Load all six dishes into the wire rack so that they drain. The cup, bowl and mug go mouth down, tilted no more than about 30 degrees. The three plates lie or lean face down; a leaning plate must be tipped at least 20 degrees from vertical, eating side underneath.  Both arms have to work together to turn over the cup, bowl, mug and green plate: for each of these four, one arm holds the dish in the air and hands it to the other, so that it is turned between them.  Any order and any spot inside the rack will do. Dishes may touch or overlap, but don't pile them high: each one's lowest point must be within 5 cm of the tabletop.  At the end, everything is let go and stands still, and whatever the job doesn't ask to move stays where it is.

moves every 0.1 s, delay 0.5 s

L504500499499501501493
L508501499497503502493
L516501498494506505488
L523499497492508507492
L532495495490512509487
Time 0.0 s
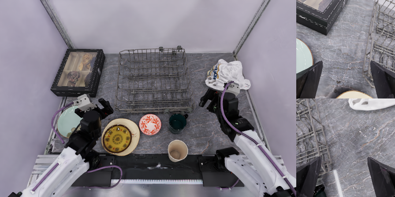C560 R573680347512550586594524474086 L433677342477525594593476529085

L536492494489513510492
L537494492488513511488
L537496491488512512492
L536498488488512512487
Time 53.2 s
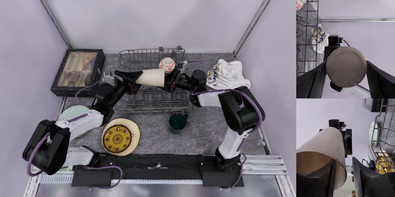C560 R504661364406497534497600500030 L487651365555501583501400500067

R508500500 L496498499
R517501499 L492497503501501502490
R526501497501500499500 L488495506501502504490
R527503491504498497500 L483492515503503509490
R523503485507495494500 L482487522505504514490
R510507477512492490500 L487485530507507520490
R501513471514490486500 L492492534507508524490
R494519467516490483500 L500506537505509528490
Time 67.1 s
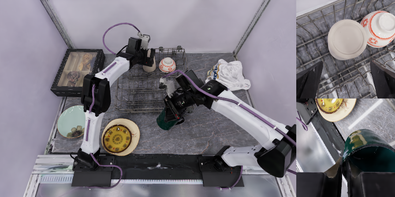C560 R511663318429571499554555564006 L490682419540558571591486460085

R481463536481513523495 L487459462499502467493
R484467524486508519495 L494457473502502475500
R487468522487506519495 L496455472503502476494
R487467522487506519495 L496457469503502476494
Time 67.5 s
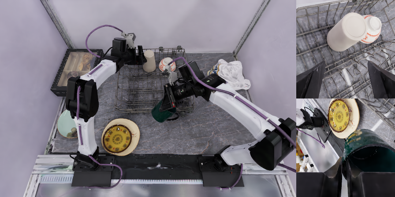C560 R507659329421561504557571541006 L482675412552549570585461464072

R489468521488504518495 L495465467502502478495
R491470525488505518495 L493464464501502478492
R491470525487505518495 L495461464502502478493
R492470522488504518495 L496464462502502479495
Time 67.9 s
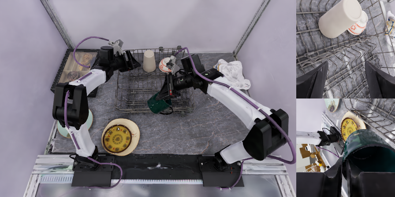C560 R504656339416554509554581523006 L477673403560541569575442469064

R492469524488505518495 L498463459502502478492
R493469525488505518495 L500462458502502478492
R493469524488504518495 L501465459501502479494
R494469528488505518495 L505464459501503478500
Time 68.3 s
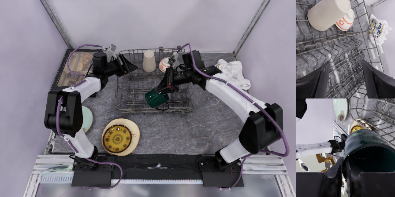C560 R502653348413547513548588505006 L474669391567530568562426472052

R495469530487505519495 L509464459500503477500
R495470526489504518495 L509468465500502479500
R496470527489505518495 L516470467499503479500
R496470525490504517495 L520470473500503479500
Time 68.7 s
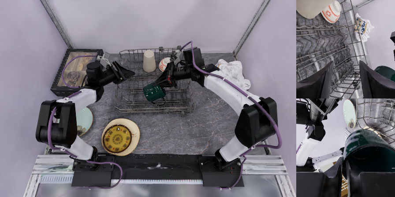C560 R501652357410541517539591488006 L473665378571520567547416475045

R496469524491504517495 L523474475499503480500
R497470517494501514495 L515476483500501485500
R498472514496501513495 L511476490501499486500
R499472512497500512495 L510477494502499488500
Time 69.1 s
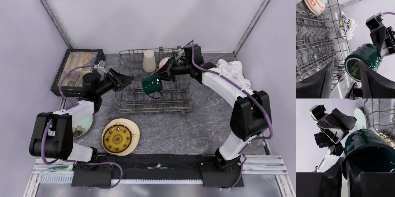C560 R500651366409535522529592473006 L474662368573511567533408478045

R499474511497500512495 L511481494501499488500
R500476511498500511495 L511485495501500490500
R500477510498500510495 L509489497500499491500
R500477506500499509495 L506491499499499493500
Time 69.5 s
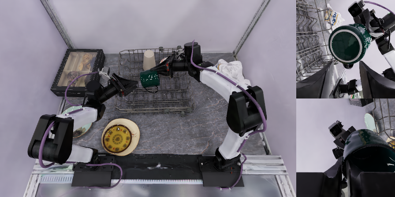C560 R499650374408530526519590461006 L480659361577502563518403481045

R500476506501499508495 L506492499499499493500
R501476507501499508495 L507492500499499494500
R501477508501499508495 L508494500499499494500
R501479507502499507495 L506495500499499495500
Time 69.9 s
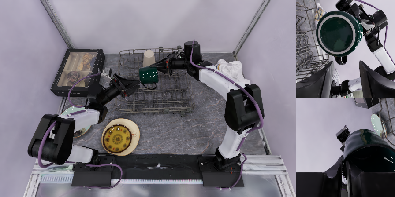C560 R499649378408527529512588454006 L484656358578494563509402481045

R501480503502499507495 L502495501500498496500
R501480501503498506495 L500495501500498497500
R501479500504498506495 L500495501
R501480499504498505495 L501495501
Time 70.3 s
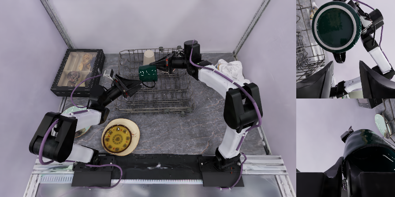C560 R498647380408526529509587451006 L486655358578492563504402482045

R501481499504498505495 L501495501
R501482499504497505495 L501496500
R501484498504497504495 L500496501
R501489497503497503495 L500497500
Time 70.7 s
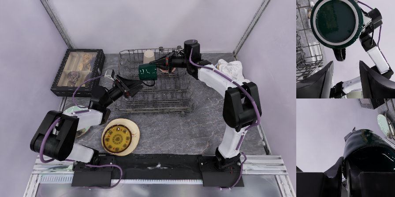C560 R498647381408525530507586450006 L487655358577491563503402482045

R500495497 L500498500
R500500497
R500501498
hold
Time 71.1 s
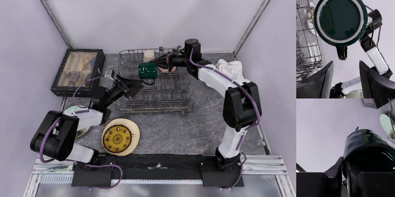C560 R499644382407521530504588452006 L487654358576490564502401483045

hold
hold
R500502500
R500502500
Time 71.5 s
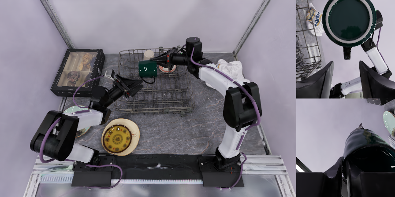C560 R499642381406519528504589454006 L487654358576490564501401483045

R500502500
R500502500
R500502500
L503498501502499499500
L506498502503498498500
L512497506505496497500
L515499510504495496500
L512500512503495497500
L509495514503495497500
L506490515504495497500
L506489515504496498500
L507493513503497499500
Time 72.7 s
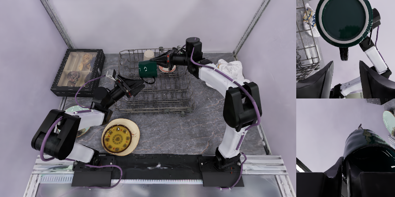C560 R499642381406519528504588453006 L491654357576487564499402480045

L506495512
L506496512
L507497512
L506498511
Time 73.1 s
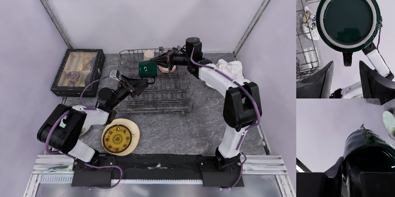C560 R499642381406519529504588453006 L493654359574484566498402479045

L504499509
L502501507
L501501506
L501501506
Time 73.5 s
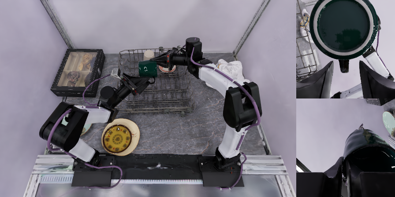C560 R499642381406519529504588453006 L495652362573482566497403477045

L501502506
L501502506
L501503504
L500503502
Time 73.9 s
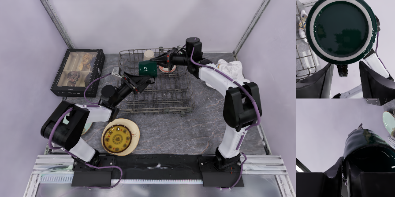C560 R499642381406519529504588453006 L496651363572482567497403477045

L500502501
hold
hold
hold
hold
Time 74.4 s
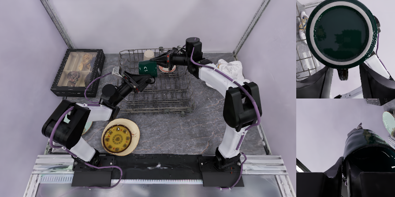C560 R499642381406519529504588453006 L496652364572482567497403476045

hold
hold
L500499500500500499460
L500500500500500500460
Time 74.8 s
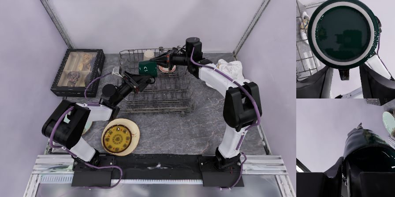C560 R499642381406519529504588453006 L496652364572483567498403477045

L500499500500500500468
L500498499501501499487
L500498499501501499487
L500498499501501499487
R500501500499500500525 L500498499
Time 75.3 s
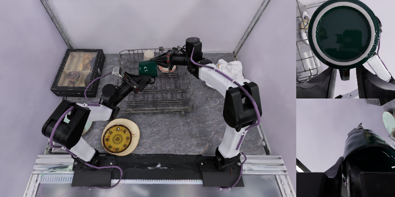C560 R499642381406519529504588453007 L496652364572483567498403478013

R500500500499500500525 L500498499
R500500500499500500522 L500498499
R500502500 L499492498
R500502500 L499491498
R500502500 L499491498
R500502500 L499491498
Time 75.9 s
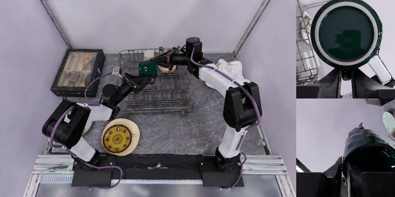C560 R499642382406519529504589454029 L497654364572485567499402479013

R504502500 L497491498
R508502500 L495491498
R517502500500500499500 L491489500503499500490
R525502500 L486488504502498502490
R528504497504498498500 L481488513502496507490
R525508493508496496500 L478487521502494511490
R511515485514492494500 L479490531503493517490
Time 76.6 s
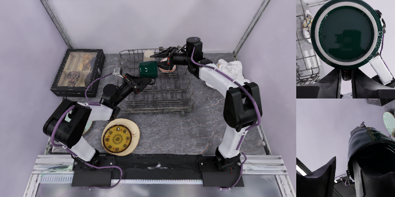C560 R499642382406519529503589454030 L497654364573485567499402479013

R500522480518490493500 L482493537504493522490
R493525477521488492500 L484500540503493526490
R490526476523488492500 L485507541502494528490
R486524474526487492500 L485513540500494530490
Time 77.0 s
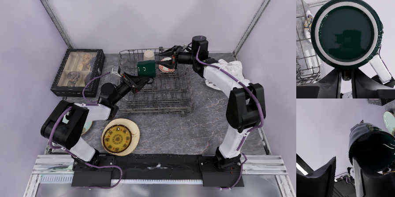C560 R506640382406518530503590456031 L494653366572487568501402480013

R485524472527487492500 L484520541499495531490
R486523473528487492500 L482525539496495532490
R487524475528487492500 L479528537495495532490
R488525475528488492500 L473523533494494532490
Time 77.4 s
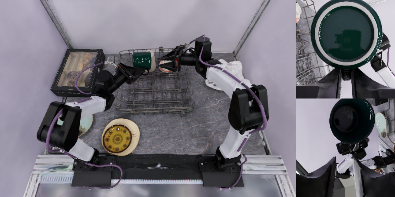C560 R507643377405517525511596474031 L488651379568499574523405478013

R488526474527488492500 L469516529495494532490
R488527474527488492500 L464510524494495532490
R488526475527488493500 L461507520494496532490
R488527476527488493500 L459509516492497532490
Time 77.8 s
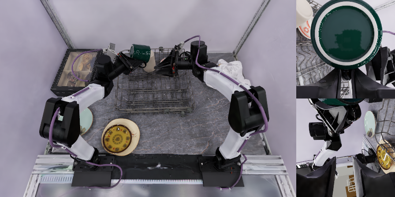C560 R503647369403518518518598500031 L485653391563516576547414479013

R488528476527488492500 L458513514491497532490
R488528477527488492495 L463521513490498532490
R488528477528489492495 L466528514489499532490
R490529479527490492500 L475538516489501532490
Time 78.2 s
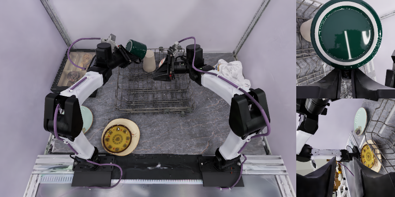C560 R500650363403519512522595525031 L478654400554532578567428484013

R491530480526491492500 L480544518489502531490
R494526488520494493500 L486536511492502525490
R495525489518494493500 L491536510493503522490
R495525490517495493500 L498532510494504520490
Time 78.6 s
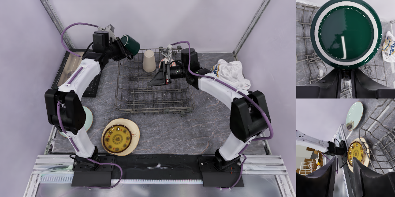C560 R495654354402521504520582554026 L468655408539551577586450489013

R494525488517494492500 L504528516496505519490
R494526486517494492500 L507532518497505519490
R494525486518493492500 L507537515496505519490
R496526487517494492500 L504535512495504517490
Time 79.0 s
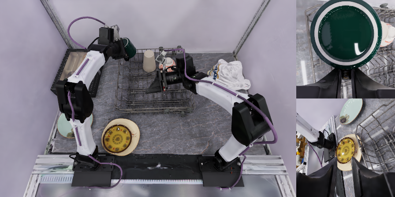C560 R492657348403524500517569571026 L463667414527564572595469492013

R495527486519493491500 L502535511496503516490
R494529484522491491500 L501534510497502514490
R494530482524490490500 L498530505498501511490
R494531481525489490500 L498527502499501508490
